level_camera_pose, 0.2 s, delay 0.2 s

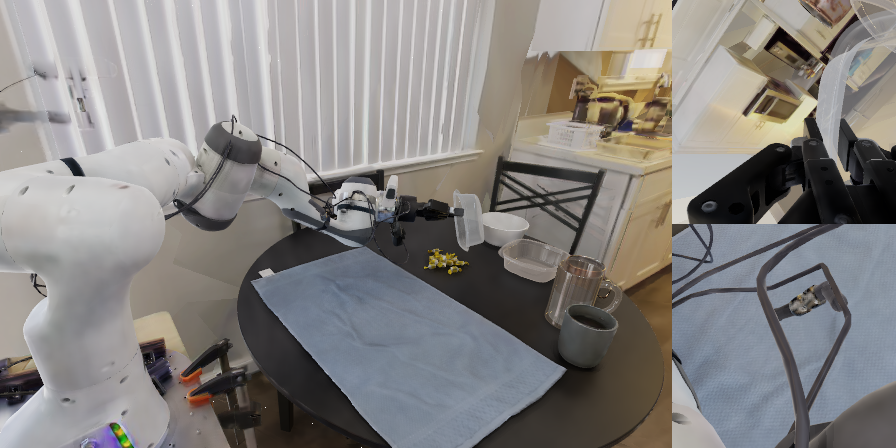R 337 385 957, 98 1 -22, 17 60 78, 17. Camera 582, 0 40 92, 100 -1 0
R584596489598501478517560578017

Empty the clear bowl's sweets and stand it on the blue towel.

R584597488597502476518561578000
